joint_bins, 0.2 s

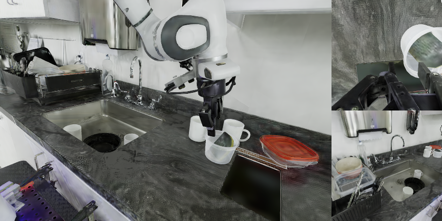R joints -7 7 -28 -129 -1 148 55, 481 -353 138, 15 -19 -97, 99 0 16, 36. Camera 16 -456 360, 80 48 -37, 54 -84 8

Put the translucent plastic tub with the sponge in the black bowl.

128 129 129 129 128 127 128 109
